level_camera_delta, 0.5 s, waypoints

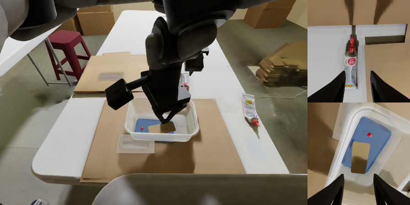R 21 276 227, 0 100 0, -36 0 93, 40. L 103 290 412, 1 100 0, -100 1 4, 34. Base. Camera 365, 1 73 69, 100 -1 0

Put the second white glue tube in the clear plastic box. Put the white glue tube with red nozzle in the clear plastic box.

R552496505501478500501 L515516508499500500501 B500500499
